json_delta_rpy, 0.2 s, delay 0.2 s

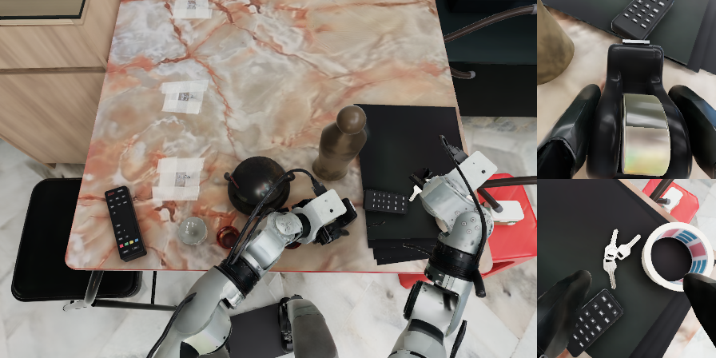R 272 -411 440, 21 -47 -86, -90 -43 1, 74. L 294 -216 374, 15 -74 -65, -98 -21 1, 57. Camera 144 -33 1080, 35 -9 -93, -25 -97 0

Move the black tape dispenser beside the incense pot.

{"right": {"grip": 1.00}, "left": {"position": {"x": 0.1, "y": 1.0, "z": -0.8}, "grip": 0.31}}
